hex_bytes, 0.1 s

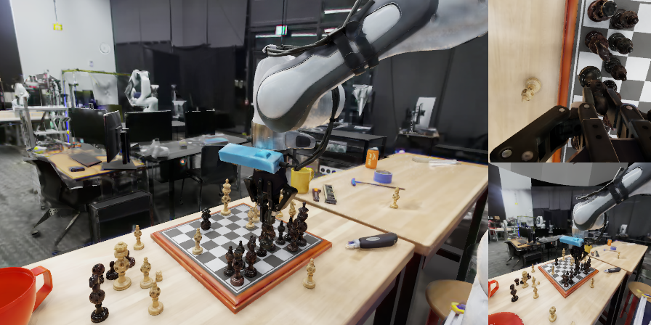R 64 269 557, 1 100 -1, -74 1 67, 15. Camera 419, 1 25 97, 100 -4 0

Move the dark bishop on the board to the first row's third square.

80080184A800800800FFF
